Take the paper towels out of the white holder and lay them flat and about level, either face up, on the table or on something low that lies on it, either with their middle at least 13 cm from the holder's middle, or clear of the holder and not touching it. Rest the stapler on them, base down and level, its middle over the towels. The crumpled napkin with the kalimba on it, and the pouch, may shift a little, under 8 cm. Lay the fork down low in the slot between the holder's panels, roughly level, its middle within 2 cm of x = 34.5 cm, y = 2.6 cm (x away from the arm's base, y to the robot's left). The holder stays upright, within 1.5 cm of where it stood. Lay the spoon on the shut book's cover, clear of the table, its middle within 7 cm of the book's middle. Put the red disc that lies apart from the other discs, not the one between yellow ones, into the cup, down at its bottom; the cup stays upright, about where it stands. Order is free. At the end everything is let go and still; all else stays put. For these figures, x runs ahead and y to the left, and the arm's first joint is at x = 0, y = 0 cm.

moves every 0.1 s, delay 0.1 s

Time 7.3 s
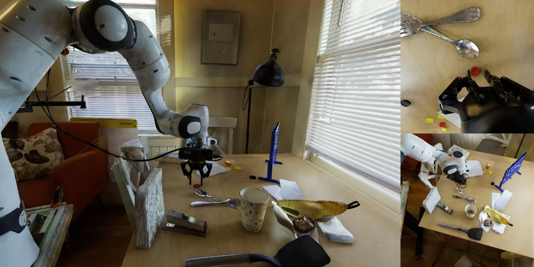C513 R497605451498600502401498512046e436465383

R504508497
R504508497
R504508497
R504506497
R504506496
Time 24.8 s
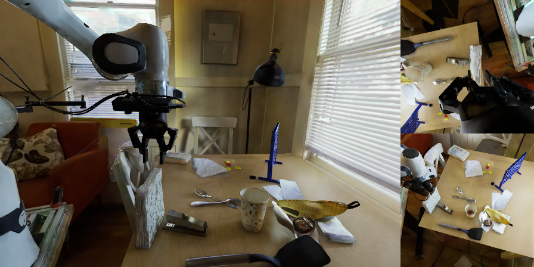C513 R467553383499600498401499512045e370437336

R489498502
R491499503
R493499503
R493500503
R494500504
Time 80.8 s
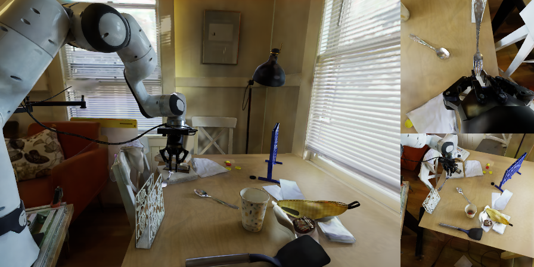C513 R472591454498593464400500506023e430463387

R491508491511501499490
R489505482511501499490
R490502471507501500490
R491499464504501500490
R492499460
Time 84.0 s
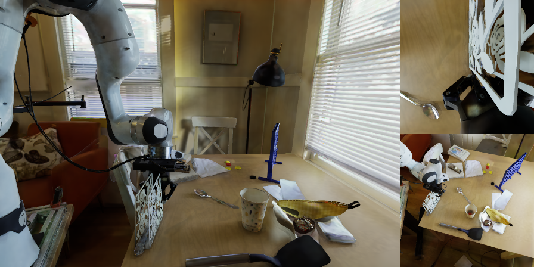C513 R464606405498597477400500506023e424447366

R504499501500500499515
R502499502500500500515
R501499503500500500508
R501499503
R501499502
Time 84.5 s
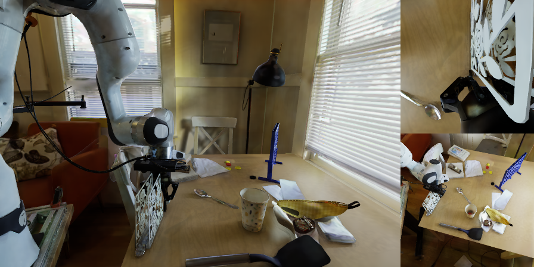C513 R465606405499597477400500507038e424447366

R501499502
hold
hold
hold
hold
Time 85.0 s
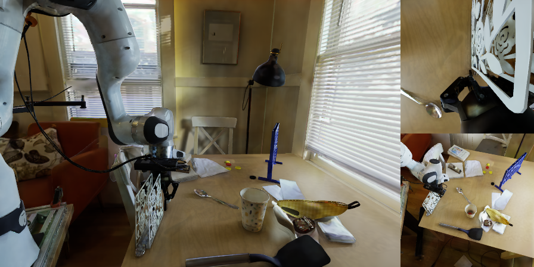C513 R466606405499597477400501507037e424447366

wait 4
R500491508
R500481517
R503471525
R505464530
R512467526501493501492
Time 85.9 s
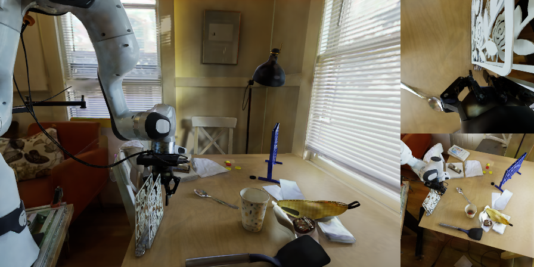C513 R467601410498597477400500507037e422447366

R518472520502487502492
R527481513503481503494
R534486509504477504500
R540489507505476505500
R543491508505475505500
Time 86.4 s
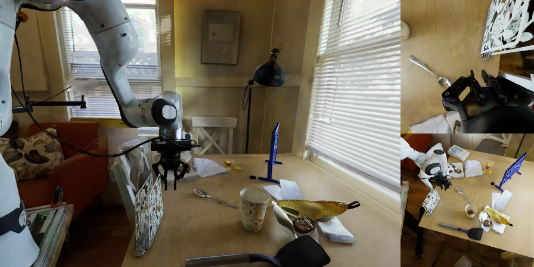C513 R476592417501598481401499487029e420445365

R544493510505476506500
R544495512505477506500
R541498513505477506500
R539499513505476505500
R537500513506475504500
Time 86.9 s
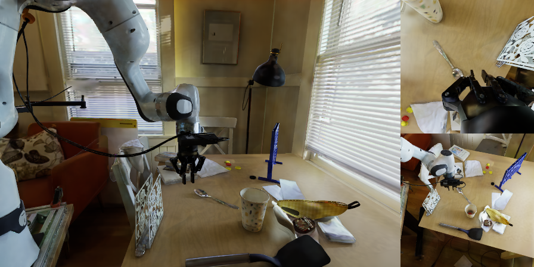C513 R492586419502599488410496457029e425447362

R536500513506474504500
R535499512506475503500
R533500512506478503500
R529501511505482503500
R524502510504485503500
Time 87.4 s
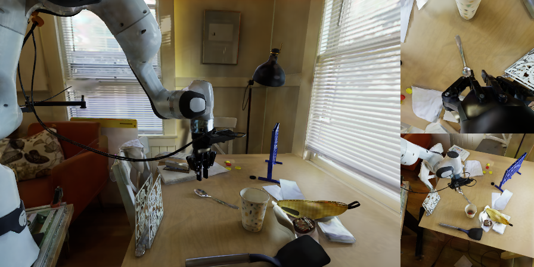C513 R505583422503600494428498430029e430450361

R519503509503488503500
R516503508503491503500
R513503507503493503500
R512504506503494503500
R511504506503494502500
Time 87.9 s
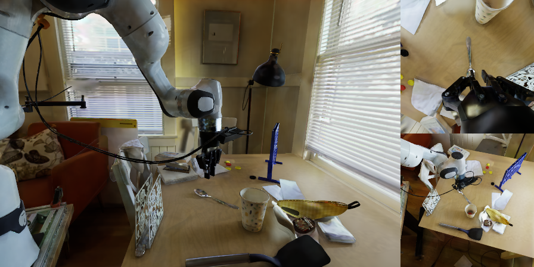C513 R511582424502600497439499421029e434452360

R511504506503494502500
R510504505502495502500
R507504504502497502500
R505505504502499502500
R503505503
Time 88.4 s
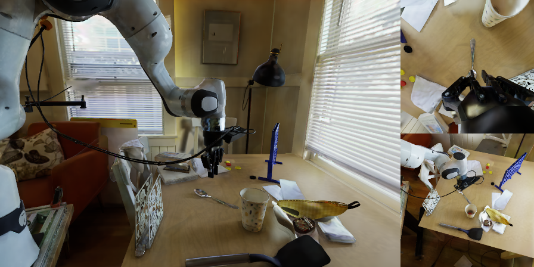C513 R514581425502600499445500416029e436453360

R502505503
R502505503
R502505502
R502505502
R502504501
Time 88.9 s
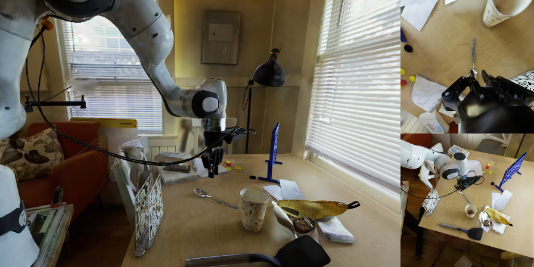C513 R514582425501600500445501416029e437454360

R501502501
hold
hold
hold
hold
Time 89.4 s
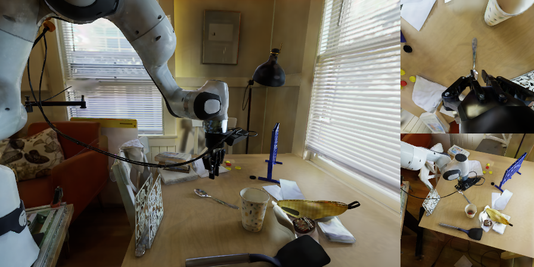C513 R515583426500600501445501417029e438455359

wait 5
R500509498
R501520497
R502532496
R503542496
R505545498
R506543501
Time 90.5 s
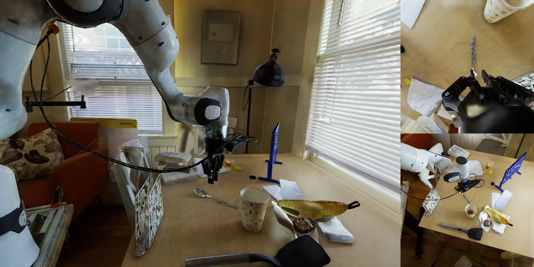C513 R514589424498600500445499417029e441457360

R506537503
R507526504500500497500
R508520504500501496500
R509517504500501496500
R509516503500501496500
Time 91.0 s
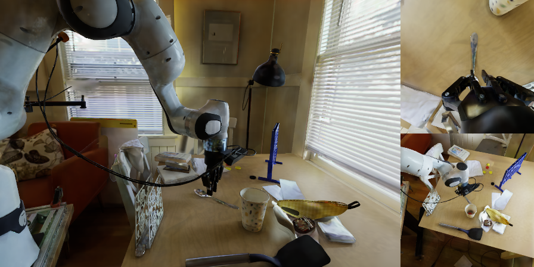C513 R513600424497600501445499416029e445462361

R509517503500501496500
R509514503500501496500
R508515504500501496500
R508515504499501496500
R508516504499500496500
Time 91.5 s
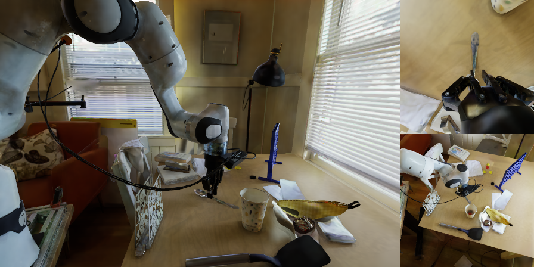C513 R514603424497600501445499416029e447464362

R508514504500500496500
R508511504500501496500
R508509503500501496500
R508507502500501496500
R508506503500501496500
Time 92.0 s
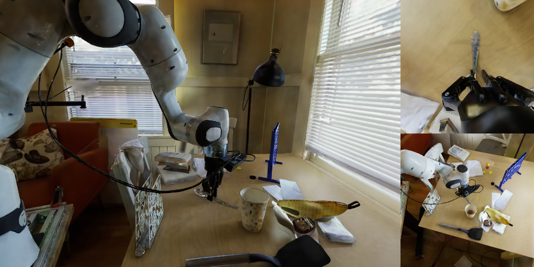C513 R514605424497600500445499416029e448465363

R507506503500501496500
R505506503
R503505502
R502503501
hold
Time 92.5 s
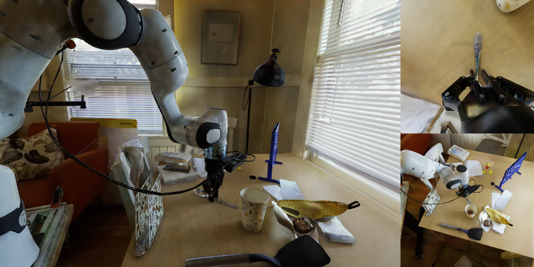C513 R515607425500600500445500417029e448466363

hold
hold
hold
R499499499500500500470
R499499499500500500470
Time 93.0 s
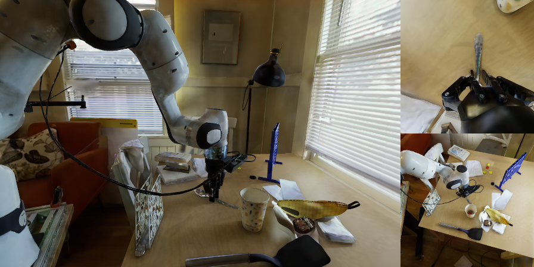C513 R516607425501600500444501417028e448466364

R499499499500500500473
R499499499500500500483
R499499499500500500491
R499499499500500501491
R499499499500500501491
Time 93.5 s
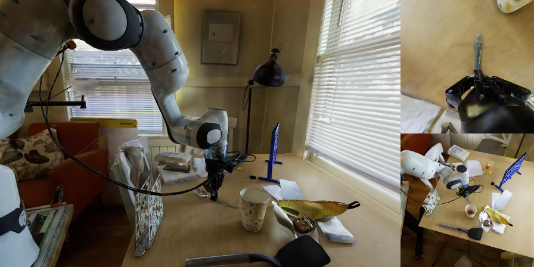C513 R516607425501600500444501417008e448466364

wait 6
R498499500
R498499501
R498499501
R498499501
R498499501
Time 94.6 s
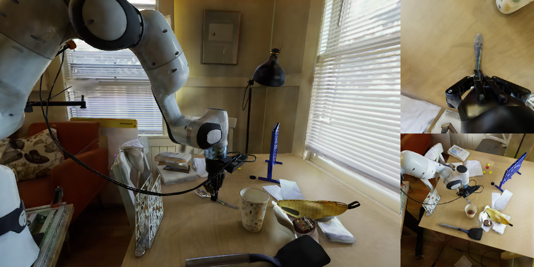C513 R516607424500600500444500417008e449466363

hold
hold
hold
hold
R500484500
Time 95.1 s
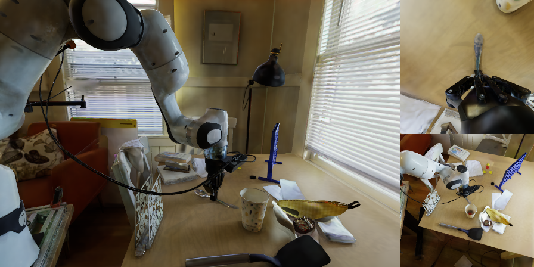C513 R515607425500600500444500417008e448465363

R500469500
R500448500501499499491
R500433498
R494437506501498498491
R487448514501498498491
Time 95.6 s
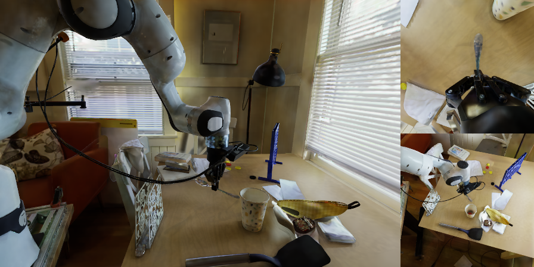C513 R517594426499600502445501416008e445461361

R479467525502497498491
R476483532502497498491
R475493535503497498491
R477497538503498498491
R479499540503499498491
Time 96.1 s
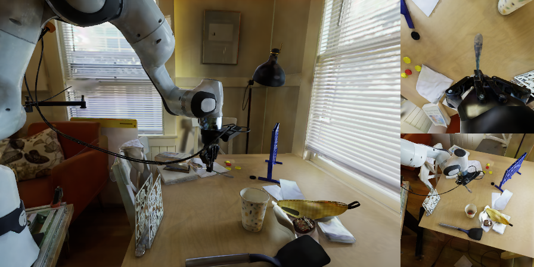C513 R510582438501600505450505413008e438455362

R481499542503499497491
R483500545504500497491
R486501547504500496491
R488502549505500496491
R489504550505500496491
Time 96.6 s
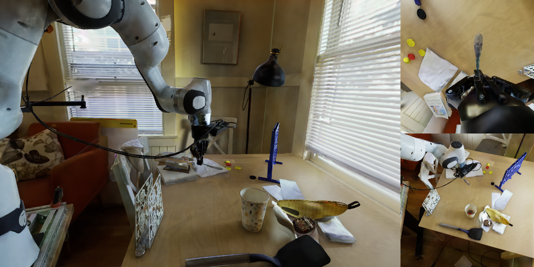C513 R501580452501600507454507412008e436456367

R490506551505500497491
R490507551504500497491
R491507552504500496491
R491507552504500496491
R491507552504500496491
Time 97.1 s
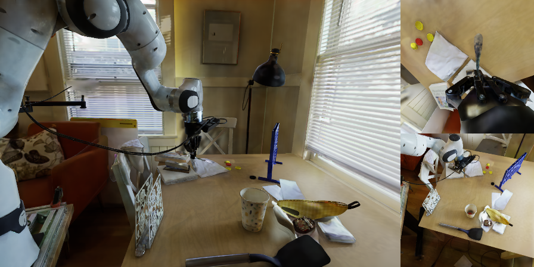C513 R493579468501599511457511411008e436458373

R491507552504500496491
R492507552504500495491
R492507552504500495491
R492508552504500495491
R492508552504500496491
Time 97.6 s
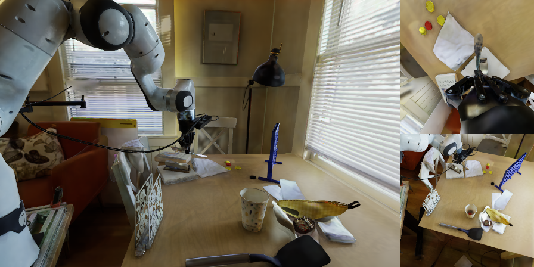C513 R484579487503599516460515410008e436463381

R492508551504500496491
R493508551504500495491
R493509551503500495491
R492509551503500495491
R492509551503500495491
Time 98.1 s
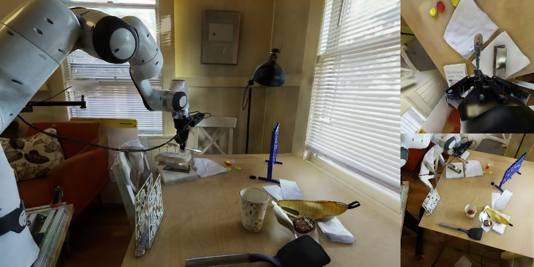C513 R478578502503598520463520409008e435468388

R493509550502500495491
R493509549502500495491
R493509549502500495491
R493510550502500495491
R493511550502500494491
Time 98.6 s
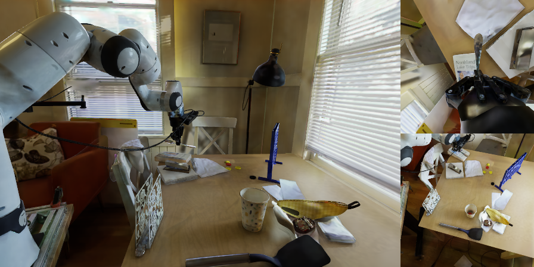C513 R470578519504597524467524409008e433476396

R493512551503500494491
R493513551504500494491
R493518550503500494491
R494522548502501494491
R500532536501502495491
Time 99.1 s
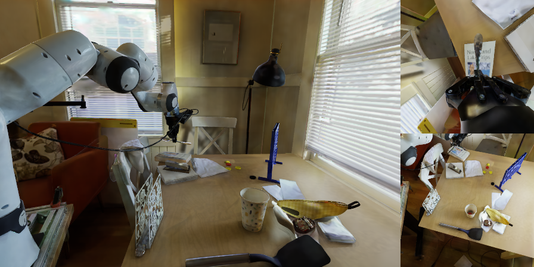C513 R463579535505596528471529409008e429486405

R505538524501502495491
R510540514501502495491
R513531508501503495491
R512525508501502495491
R510521509502502494491
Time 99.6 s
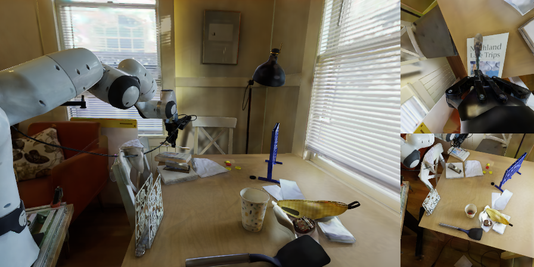C513 R461589541505596528471528409008e427497411

R508519509502502494491
R507520508502501494491
R507519508502501495491
R507519508502502495491
R508518508502502495491
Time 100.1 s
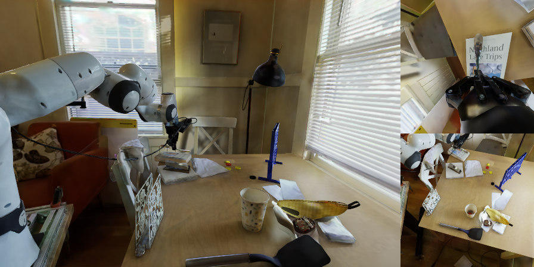C513 R462593541505596528471528409008e427501412

R507518508502501494491
R507515508502501494491
R507512507503501494491
R507510507503501495491
R507509506502501495491
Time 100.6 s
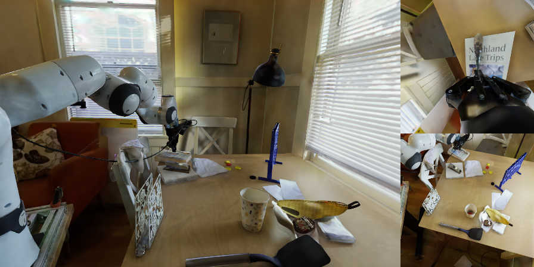C513 R462596542505596528471528409008e427503412

R507509505502501495491
R507509505502501495491
R505508505501502496515
R502506504501502497515
R501503503501501498515
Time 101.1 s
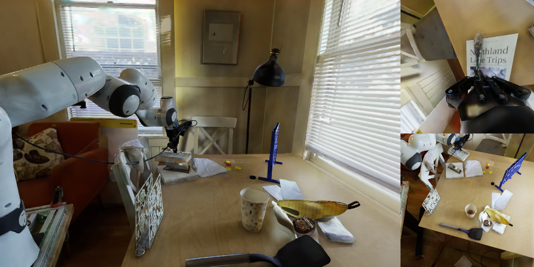C513 R464597542508595529471530409012e426504413

R501500502500501499506
hold
R501499499
R500500498
R499501497
